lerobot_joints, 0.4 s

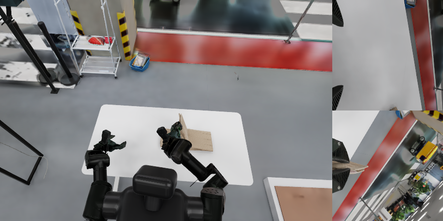R joints -34 -20 46 -118 -40 72 -67, 568 -98 240, 94 -20 -28, 2 -79 62, 10. L joints -2 10 16 -108 -16 46 -54, 510 299 74, 71 -38 -59, -43 -90 7, 96. Camera -124 -39 1370, 57 2 -82, 6 -100 2
{"right_j1.pos": -33.6, "right_j2.pos": -19.6, "right_j3.pos": 46.5, "right_j4.pos": -118.4, "right_j5.pos": -39.5, "right_j6.pos": 71.8, "right_j7.pos": -66.9, "right_grip.pos": 11, "left_j1.pos": -1.8, "left_j2.pos": 10.0, "left_j3.pos": 16.0, "left_j4.pos": -108.5, "left_j5.pos": -15.9, "left_j6.pos": 45.9, "left_j7.pos": -54.0, "left_grip.pos": 100}

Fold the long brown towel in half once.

{"right_j1.pos": -35.2, "right_j2.pos": -9.7, "right_j3.pos": 63.5, "right_j4.pos": -92.6, "right_j5.pos": -26.8, "right_j6.pos": 60.6, "right_j7.pos": -68.7, "right_grip.pos": 6, "left_j1.pos": -1.8, "left_j2.pos": 10.0, "left_j3.pos": 16.0, "left_j4.pos": -108.5, "left_j5.pos": -15.9, "left_j6.pos": 45.9, "left_j7.pos": -54.0, "left_grip.pos": 100}
